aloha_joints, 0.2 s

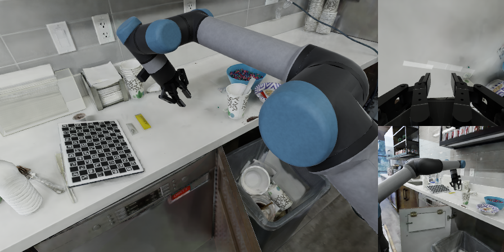R joints -168 -31 26 -68 -114 -6, 762 199 98, -16 -46 -87, 41 -84 36, 34. Camera 179 514 524, 67 -38 -64, -52 -85 -5
[-2.927, -0.542, 0.446, -1.190, -1.996, -0.106, 0.40]

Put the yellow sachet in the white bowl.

[-2.906, -0.450, 0.344, -1.450, -1.716, 0.143, 0.40]
